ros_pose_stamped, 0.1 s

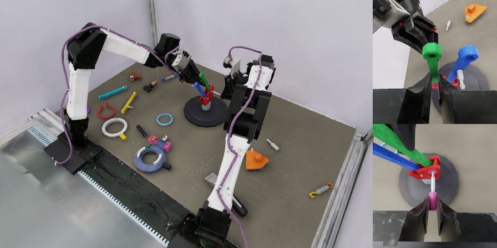R 479 -51 124, -1 87 -50, 100 0 -1, 13. L 439 24 178, 11 -97 -19, -86 0 -50, 11. Camera -230 -399 776, 54 42 -73, 60 -80 -1
right_pose: {position: {x: 0.4795, y: -0.0507, z: 0.1244}, orientation: {x: -0.614, y: -0.611, z: -0.349, w: 0.358}}
right_gripper: {position: 0.0132}
left_pose: {position: {x: 0.4388, y: 0.0241, z: 0.1777}, orientation: {x: 0.420, y: -0.649, z: 0.570, w: 0.280}}
left_gripper: {position: 0.0110}

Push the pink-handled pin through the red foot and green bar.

right_pose: {position: {x: 0.4776, y: -0.0424, z: 0.1243}, orientation: {x: -0.614, y: -0.611, z: -0.347, w: 0.359}}
right_gripper: {position: 0.0000}
left_pose: {position: {x: 0.4393, y: 0.0240, z: 0.1784}, orientation: {x: 0.417, y: -0.650, z: 0.570, w: 0.281}}
left_gripper: {position: 0.0000}
